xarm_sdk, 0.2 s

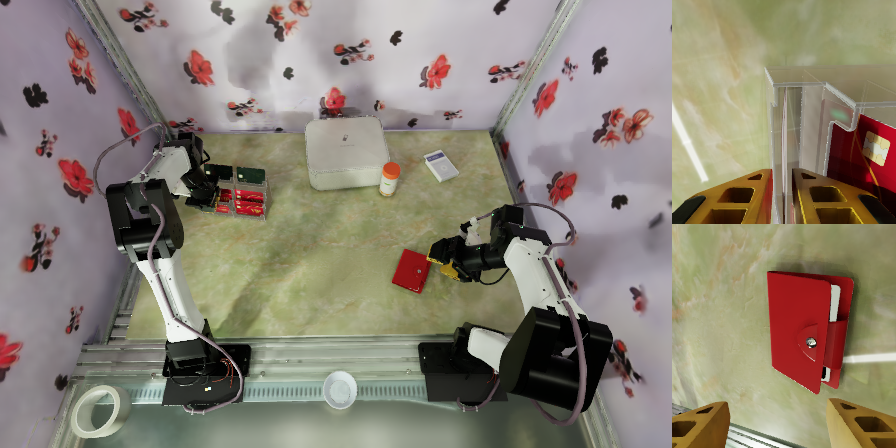R 207 -258 103, 23 56 -79, -33 -72 -61, 49. L 423 354 44, 6 -2 -100, 99 -16 6, 10. Camera -113 -2 851, 50 -1 -86, -1 -100 0
right.set_servo_cartesian([206.7, -257.7, 103.4, -142.5, 1.0, -23.8])
right.set_gripper_position(448)
left.set_servo_cartesian([423.1, 354.0, 43.9, 176.5, 0.8, 81.0])
left.set_gripper_position(88)

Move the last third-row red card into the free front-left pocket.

right.set_servo_cartesian([206.5, -257.9, 103.3, -142.5, 1.0, -23.7])
right.set_gripper_position(453)
left.set_servo_cartesian([432.4, 353.8, 58.6, 175.6, 0.5, 81.0])
left.set_gripper_position(76)
